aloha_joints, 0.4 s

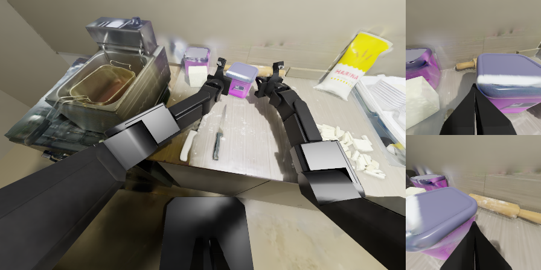R joints -26 18 9 -72 -22 16 18, 733 -226 77, 93 31 -20, 32 -95 0, 0. L joints 46 -3 -63 61 44 22 -6, 746 -76 79, 88 -44 -20, -45 -89 2, 0. Torso joints 14. Base. Camera 218 25 461, 50 0 -87, 0 -100 0
[0.808, -0.053, -1.093, 1.061, 0.773, 0.382, -0.109, 0.00, -0.453, 0.310, 0.159, -1.257, -0.381, 0.275, 0.313, 0.00, 0.014, 0.000, 0.000, 0.000]

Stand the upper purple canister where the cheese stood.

[0.748, -0.115, -1.103, 1.248, 0.725, 0.503, -0.188, 0.00, -0.348, 0.326, 0.129, -1.389, -0.408, 0.249, 0.375, 0.00, 0.014, 0.000, 0.000, 0.000]
